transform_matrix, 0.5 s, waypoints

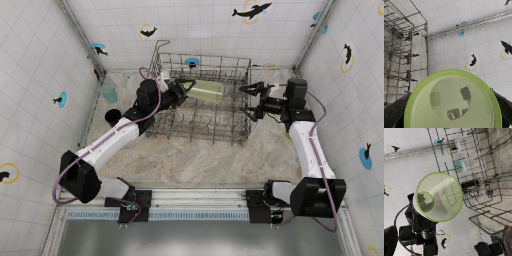R 309 -173 299, 45 86 -25, -27 -14 -95, 95. L 351 24 324, 61 -77 -16, -12 -30 95, 66. Camera -177 -10 954, 49 4 -87, 1 -100 -4
right matrix: 0.854 -0.269 0.445 0.309 -0.493 -0.143 0.858 -0.173 -0.167 -0.952 -0.255 0.299; gripper: 0.095
left matrix: 0.779 -0.123 0.614 0.351 0.562 -0.297 -0.772 0.024 0.278 0.947 -0.162 0.324; gripper: 0.066

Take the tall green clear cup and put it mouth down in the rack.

right matrix: 0.761 -0.525 0.382 0.209 -0.643 -0.532 0.550 -0.275 -0.086 -0.664 -0.743 0.244; gripper: 0.096
left matrix: 0.722 -0.396 0.567 0.402 -0.026 -0.835 -0.550 0.023 0.691 0.383 -0.613 0.299; gripper: 0.025
